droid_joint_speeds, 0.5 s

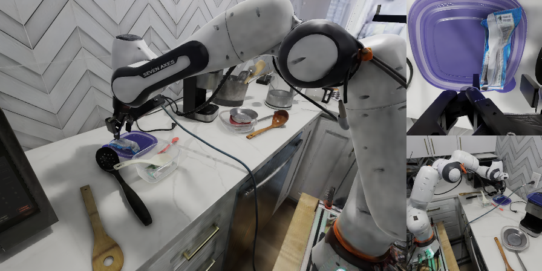R joints 6 30 5 -87 -5 135 2, 758 143 75, 27 5 -96, -18 98 -1, 52. Camera 157 495 478, 48 -70 -53, -80 -59 5

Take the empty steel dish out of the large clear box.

[-0.15, -0.37, -0.01, -0.41, 0.19, 0.05, 0.02, 0.39]
